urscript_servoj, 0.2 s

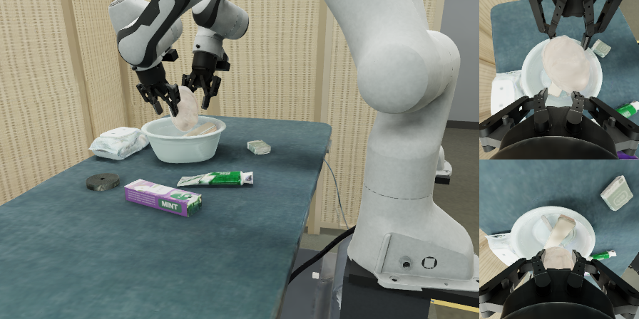R joints -1 18 -2 -119 36 133 29, 593 -209 155, 6 41 -91, -98 21 3, 58. L joints -16 38 -9 -88 -23 127 47, 637 -99 156, -9 -39 -92, -98 19 1, 51. Camera 31 943 433, 32 -88 -34, -94 -34 -1
servoj([-0.0114, 0.3093, -0.0397, -2.0693, 0.6212, 2.3238, 0.5130]) # right
rq_move(81) # right
servoj([-0.2845, 0.6605, -0.1487, -1.5273, -0.3983, 2.2170, 0.8140]) # left
rq_move(102) # left

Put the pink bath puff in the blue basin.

servoj([-0.0191, 0.3630, -0.0230, -2.0217, 0.6596, 2.3507, 0.4775]) # right
servoj([-0.2715, 0.6771, -0.1781, -1.5408, -0.4377, 2.2519, 0.8597]) # left
